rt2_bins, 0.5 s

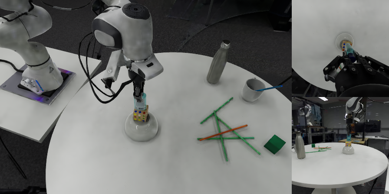R 563 -85 216, 0 0 -100, -23 97 0, 30. Camera 753 -544 800, -22 61 -76, 94 34 0

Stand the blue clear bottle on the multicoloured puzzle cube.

0 128 128 128 129 129 127 95
